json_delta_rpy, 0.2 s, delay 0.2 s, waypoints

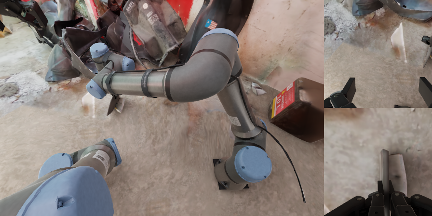R 439 246 65, -3 1 -100, -25 -97 -1, 7. L 324 388 513, 25 27 -93, 10 -96 -25, 87. Camera -110 6 749, 56 -5 -83, -4 -100 3

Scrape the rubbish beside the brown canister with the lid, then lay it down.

{"right": {"position": {"x": -3.0, "y": -16.9, "z": 1.7}, "rotation": {"roll": 0.4, "pitch": -0.2, "yaw": -0.6}, "grip": 0.00}, "left": {"position": {"x": 0.3, "y": -0.2, "z": 0.8}, "rotation": {"roll": 0.1, "pitch": 0.2, "yaw": 0.0}, "grip": 1.00}}
